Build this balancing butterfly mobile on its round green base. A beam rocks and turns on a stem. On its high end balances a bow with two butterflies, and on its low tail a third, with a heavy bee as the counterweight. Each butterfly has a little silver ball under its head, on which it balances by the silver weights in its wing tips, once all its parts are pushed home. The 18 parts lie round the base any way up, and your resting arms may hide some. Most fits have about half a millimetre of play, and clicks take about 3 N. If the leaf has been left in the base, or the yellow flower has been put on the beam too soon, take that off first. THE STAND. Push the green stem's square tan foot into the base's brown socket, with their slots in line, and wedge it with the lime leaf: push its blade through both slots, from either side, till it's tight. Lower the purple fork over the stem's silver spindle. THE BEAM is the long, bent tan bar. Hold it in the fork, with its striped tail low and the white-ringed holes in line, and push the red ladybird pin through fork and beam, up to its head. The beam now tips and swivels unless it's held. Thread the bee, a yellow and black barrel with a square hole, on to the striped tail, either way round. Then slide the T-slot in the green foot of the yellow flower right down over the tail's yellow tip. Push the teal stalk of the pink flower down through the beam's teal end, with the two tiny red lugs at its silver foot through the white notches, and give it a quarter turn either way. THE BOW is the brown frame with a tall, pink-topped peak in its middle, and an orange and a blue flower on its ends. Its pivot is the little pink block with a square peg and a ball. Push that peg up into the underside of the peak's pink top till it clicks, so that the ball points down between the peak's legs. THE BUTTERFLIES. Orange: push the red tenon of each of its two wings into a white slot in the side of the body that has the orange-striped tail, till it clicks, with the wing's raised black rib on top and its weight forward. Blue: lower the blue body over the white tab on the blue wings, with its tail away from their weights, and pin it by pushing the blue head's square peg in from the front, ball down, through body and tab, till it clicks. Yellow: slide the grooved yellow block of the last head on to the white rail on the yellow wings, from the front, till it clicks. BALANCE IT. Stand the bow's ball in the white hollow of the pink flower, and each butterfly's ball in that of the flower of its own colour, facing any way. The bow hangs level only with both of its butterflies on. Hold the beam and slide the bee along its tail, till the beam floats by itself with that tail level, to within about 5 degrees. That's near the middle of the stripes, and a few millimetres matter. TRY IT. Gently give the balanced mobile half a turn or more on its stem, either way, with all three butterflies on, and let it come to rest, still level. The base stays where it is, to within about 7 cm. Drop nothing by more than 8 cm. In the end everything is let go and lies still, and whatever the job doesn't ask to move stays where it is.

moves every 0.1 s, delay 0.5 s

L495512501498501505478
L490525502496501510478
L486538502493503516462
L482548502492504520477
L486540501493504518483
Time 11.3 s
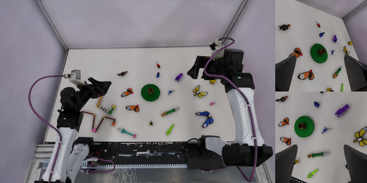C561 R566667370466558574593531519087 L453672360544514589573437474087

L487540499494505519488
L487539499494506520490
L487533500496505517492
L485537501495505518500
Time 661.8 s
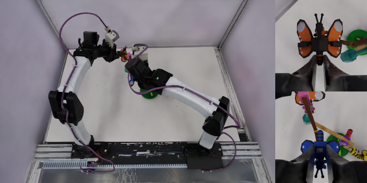C561 R494668376483548586598504518021 L468678409567551555564498423011

R491521499498501497490 L497495499
R492520499498501497490 L498495498
R492521498498501496490 L498495498
R492521498498501496490 L498495498
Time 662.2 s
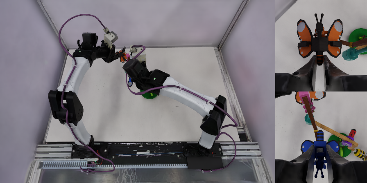C561 R492672376483549585598503518021 L466680410567551555564498424011

R493520498498501496490 L498495498
R496516499498501497490 L498496498
R501508501 L499498498
R504502501
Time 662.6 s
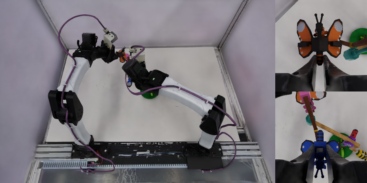C561 R491672376483549585598503518021 L466680410567550555564499423011

R505500501 L500503499
R504500501 L500504499
R504501501 L501504499
R504501500 L501503499
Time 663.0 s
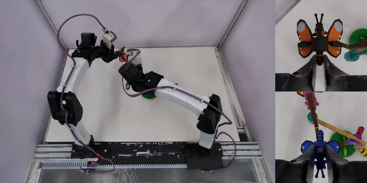C561 R488677375484551584598501518021 L465678410566549556565500424011

R503501500 L501503499
R502501499 L501502499
R502501499 L501502499
R502501499 L501502499
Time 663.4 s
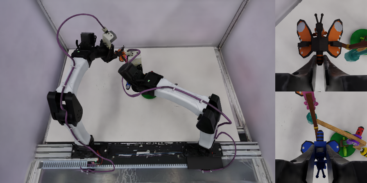C561 R489677375485551585598501517021 L465679410566549557565500424011

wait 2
R500498499
R501498499
R500498499
R501498500
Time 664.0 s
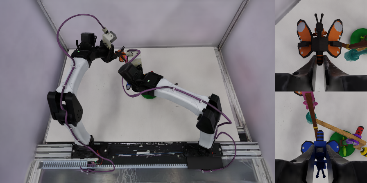C561 R489677375485551584598500517021 L465679409566550556565500424011

R500498500
R500498500
R500498499
R500498499
R500498500
R500498500501500500523 L500500501499500501523
R500498500501500500523 L500500501499500501523
R500498500500500500522 L500500501499500500521
R501498500 L500499503
R501498500 L500497504
R499497500 L501497503
R499497500 L501498503
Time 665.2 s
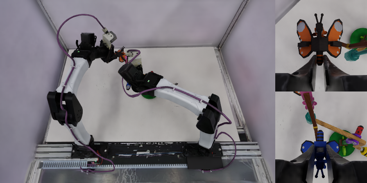C561 R489677375485552584598500517040 L465679409566551556565499424031

R499497501 L501500502
R499497501 L500502502
R499497501 L500501501
R499497501
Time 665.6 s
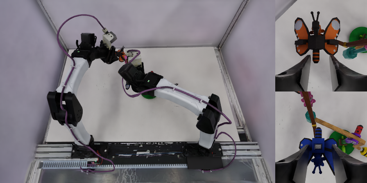C561 R489678375485552584598500517042 L465679409566551556565499424033

R499497501
R499497501
R499497501
R499498501
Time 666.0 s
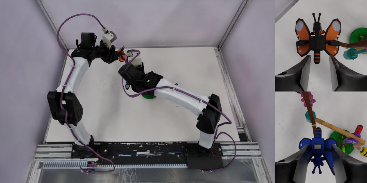C561 R489678375485552584598500517042 L465679409566551556565499424033

hold
hold
hold
R501495497 L495496495
R501490494 L490493491499500500500
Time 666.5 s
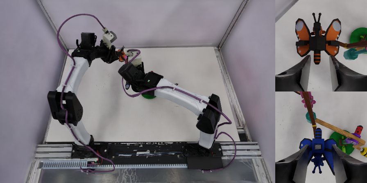C561 R489677375485552584598500517042 L465679409566551556565499424033

R502485491 L485489486
R503483490 L481485482
R502484487 L477478475502501501500
R502484485 L476473468504501502500
R503486485 L481478457507502505478
R505487486499500500500 L485489449508502509478
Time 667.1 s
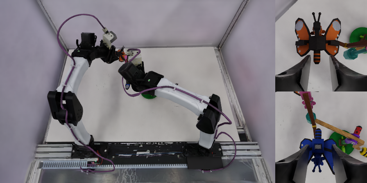C561 R489674375485551585599500517042 L464680409565552555566498424033

R506490488 L490503449506502510483
R514491492498500499500 L492510452508501514488
R521492496497499499500 L493515455509500517489
R524494498497499499500 L495518459509499517494
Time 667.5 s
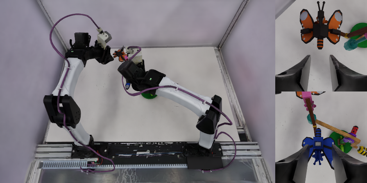C561 R490669373485551585599500517042 L457673403563551558567502426028

R530500501495498498500 L497515460511500519500
R536509505493498496500 L496514463513499520500
R532519504492496494500 L495515469511499519500
R533524504490495493479 L496518468511500520500
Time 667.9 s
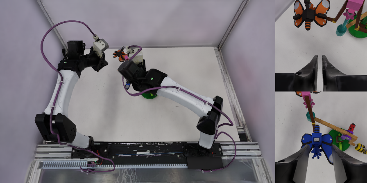C561 R492667371486552584599499517042 L455673388560553560565513425000

R534526503489493493479 L496519469511500521500
R528523502490493495483 L497521473509499519500
R532522502490493496476 L499521472509500520500
R533521501490492496478 L499522474510500521500
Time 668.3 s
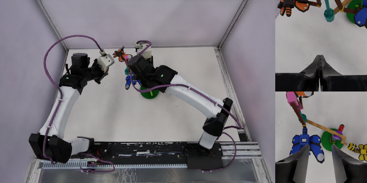C561 R502664373488553584599500514042 L457676374553556564559530425000

R527521499491492497486 L498523478508499519500
R530521501490492497500 L501525478509501520500
R530522500490491498500 L501524481510501520500
R524522500491492498500 L500524485509500518500
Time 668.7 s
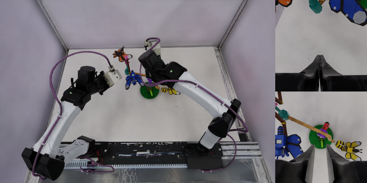C561 R515668377490560579599496516007 L460680362547557567547548426000

R529524499490492499500 L505525486510502518500
R529523499490491500500 L507524489512502518500
R524522498490491500500 L506522492511502516500
R528522498490491501500 L512524493511504517500
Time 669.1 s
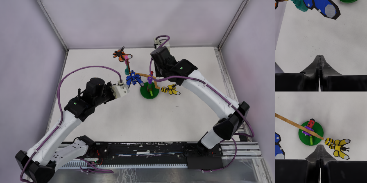C561 R526671379490565575598495518000 L465686353543560568532560427000

R528523497490489501500 L514525497512504517500
R523524494490489502500 L513524499511503515500
R526525494490489503500 L518528499511506515500
R525526493490488504500 L520528503512507514500
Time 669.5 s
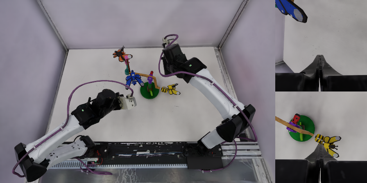C561 R536675381490570571598495519000 L470692347540561568517568429000

R520525492490488505500 L519522505512507511500
R519525492491488506500 L524525505512509511500
R514524490492487507500 L526524507512510510500
R510523489493488507500 L526523508512510510500
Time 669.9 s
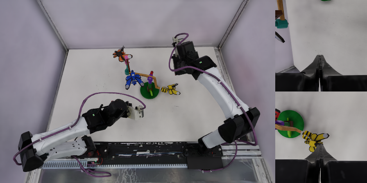C561 R547678382489574566598496521000 L477699345538562568500574433000

R507521490494489508500 L528525509512512509500
R502519491496489509500 L530524511513513508500
R499518492496489510500 L530523511512513507500
R496515493497490508500 L533524512512514506500
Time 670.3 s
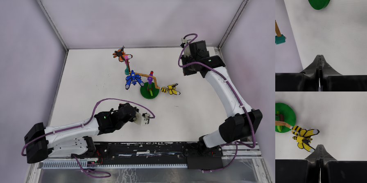C561 R558683382483579559596501527000 L486707345539561569483578440000

R492509496499492507500 L535523513511515505500
R489508497500493505500 L529518511509513503500
R490508497500494505500 L528517512509514503500
R491507498500494505500 L530514514509514501500
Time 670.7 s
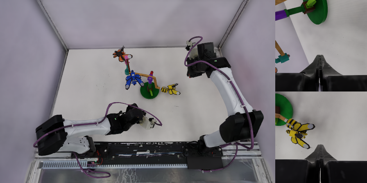C561 R562687380478580555595505530000 L494715348542560569470580448000

R491506498500495505500 L530513517509513500500
R492505498500496504500 L529513520508511500500
R495503499500497503500 L528505521507509498500
R497500500 L526499522506507497500
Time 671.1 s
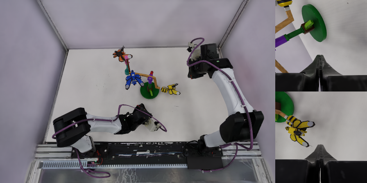C561 R563688379475580554594508533000 L505724351549558565457581460000

L517497517505504497500
L510499516504502498500
L505502515503501499500
L504503517
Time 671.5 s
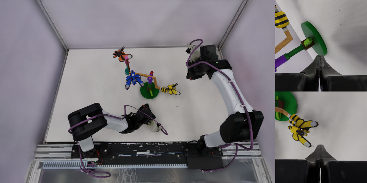C561 R561690379470580553593511536000 L512730354553557563451581468000

L502502514
L502501512
L502501510
L502502511
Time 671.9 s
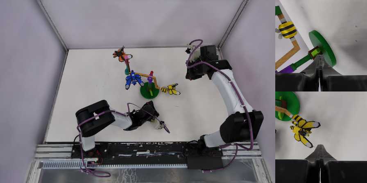C561 R560690379468579553592512538000 L517731359556555562451582472000

L501503513
L501503513
L500502511
L499501508
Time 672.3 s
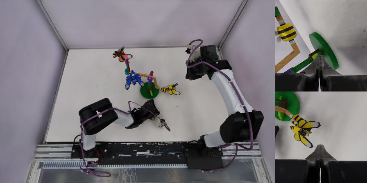C561 R560690379468579553592512537000 L518732362556554562451583473000

L498500505
L498500504
L497500504
L497500504
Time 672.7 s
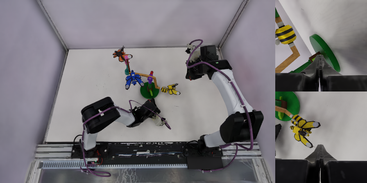C561 R560690379468579553592512537000 L519733364556554562451583472000

L497500503
L498501501
L499502499
L499502499
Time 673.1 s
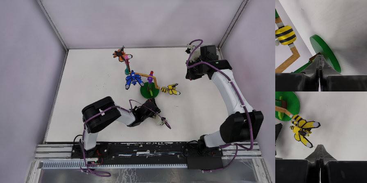C561 R560690379468579553592512537000 L519733365557554562451583473000

L498502499
L498502499
L499502499
L499502499
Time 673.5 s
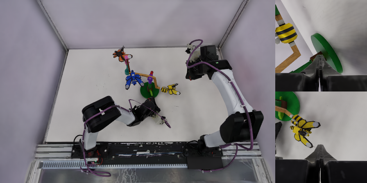C561 R560690379468579553592512537000 L519732366557553563452584473000

L499502499
L499502499
L499502499
L499502499
L499502499
L499502499
L499501499
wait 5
L500502501
L501502503499500499500
L502503505
L502503508
L502501510
L503497511
L503493512501500497500
L504491512502499497500
L503490513502499497500
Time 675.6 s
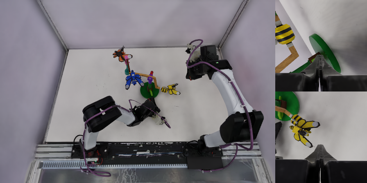C561 R560690379469579553592512537000 L518735366556555563451582472000

L503490513503498497500
L503489514503498497500
L503488514503498497500
L504488513503498497500
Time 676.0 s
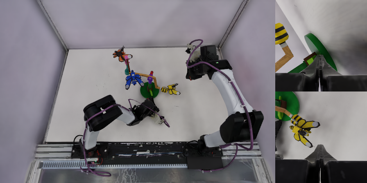C561 R560690379469579553592512537000 L517735368555555563450582471000

L505488512503498497500
L507488510503499496500
L507488509503499496500
L507489509503499497500
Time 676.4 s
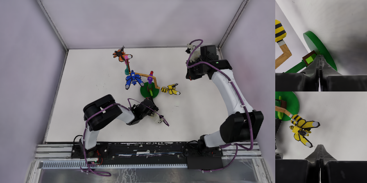C561 R560690379469579553592512537000 L516736369554555563450582471000

L507489509503499497500
L506490508502499497500
L503492507502499497500
L503491506502499497500
L504491505502499497500
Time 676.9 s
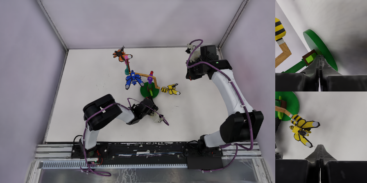C561 R560690379469579553592512537000 L516735369554555564451582471000

L504491504502500497500
L504491504502500497500
L504491504502500497500
L504491504502500497500
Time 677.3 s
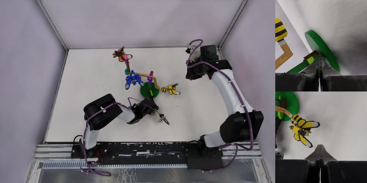C561 R560690379469579553592512537000 L516735370554555564451582471000

R490498504498502503500 L503495498501500499500
R480496508497503507500 L503500493500500500500
R467495514494505512500 L503499490
R457498516491506515500 L504498487
R462503510491505513500 L502498489
R459503508490505514500 L503498485
R457501507489506515500 L504498482
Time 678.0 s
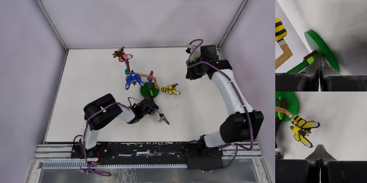C561 R560688380469578554593513536000 L516735371553555564451582471000

R462499508491505513500 L504498482
R457500507490505515500 L505498476
R455502505488505515500 L505497472
R461502504490504513500 L503498474
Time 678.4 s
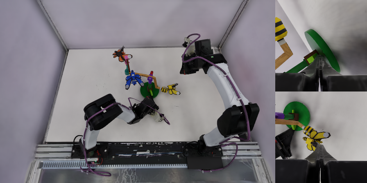C561 R550686385464577552593525528000 L516735370552554566451582471000

R456501504489504514500 L493497470497499501500
R454503503487505515500 L480499468495496502500
R460501503489504512500 L476504470495496504500
R460502502489504512500 L463508466492493506500
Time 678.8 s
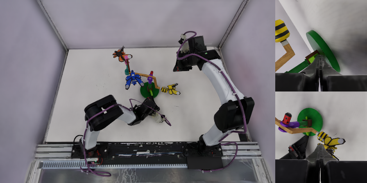C561 R540684389458576550591537520000 L519733367554552566452583473000

R462504499488503511500 L452512468491491508500
R463503498488503511500 L444515468490489509500
R463504498489503510500 L440511468490488508500
R464506496488503510500 L439510470489487508500
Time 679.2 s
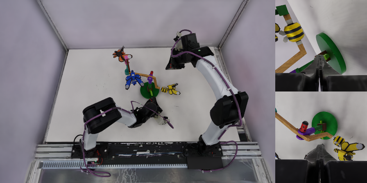C561 R530683391453575547587547513000 L521727363556548567457587474000

R465506496488503509500 L436512470488487508500
R466505497489502509500 L434512472488486509500
R468505497490502508500 L432513473488486509500
R469506495490501508500 L431515474488485510500
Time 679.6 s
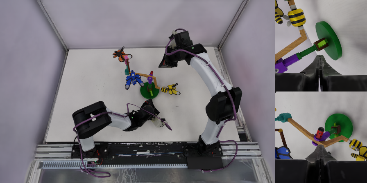C561 R522683393449574544584555506000 L512722358552549570461587468000

R476506495492500506500 L443522477489489511500
R476506495492500506500 L442522479489489511500
R476506495492500505500 L440521481488488511500
R473505496492500506500 L433517481488487510500
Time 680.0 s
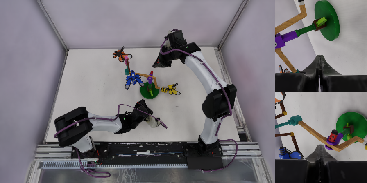C561 R514683393446573541580560498000 L501715354546550573470587460000

R472506495492500506500 L431510485488485508500
R474507493491500505500 L430510489488485507500
R476507494491500505500 L432513490487485508500
R477507495492500505500 L437511493487486508500
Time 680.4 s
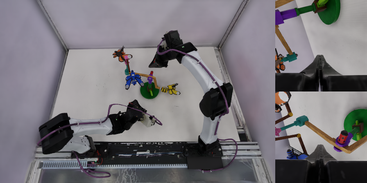C561 R509682394443572539576564493000 L489710351540552575478585453000

R478509494492499504500 L444507496486488506500
R479511493492499504500 L450503498487490503500
R480513494494498503500 L456500502487492501500
R483515493494498503500 L461500504487493500500
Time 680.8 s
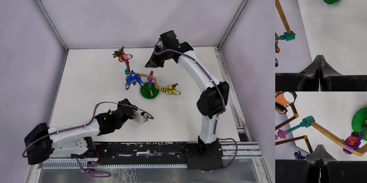C561 R504682394441572537574567488000 L474702352532552579491585448000

R484516495496498503500 L466500506487495500500
R485519496496498502500 L472501509488497499500
R486524496496498502500 L477502511488499498500
R487527495496497501500 L482503513488500498500
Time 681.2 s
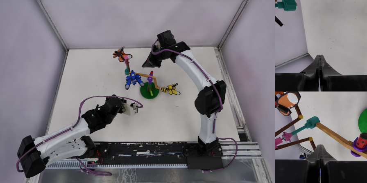C561 R501683394440572535572568484000 L461695356523553581502583445000

R488526495496497501500 L491511505488502500500
R488523495497497501500 L496514504488503499500
R488522495497497501500 L499516503488504499500
R488524494497497501500 L496514506488502499500
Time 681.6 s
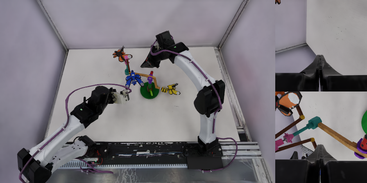C561 R500684394439571536571569484000 L450686363517552584516583446000

R489523494496497500500 L497513506489502499500
R489521494496497500500 L500517500489503499500
R490517494497497501500 L501520498489504499500
R490517494497497501500 L503522496489504500500
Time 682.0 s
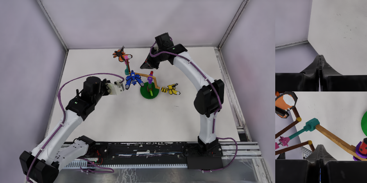C561 R499687394439571535571569483000 L445680371517551584522581446000

R490516494497497501500 L503523497489503500500
R490516493496497500500 L504523496489503501500
R491516493496497500500 L503522497490503500500
R492515493496497500500 L503521497490503500500
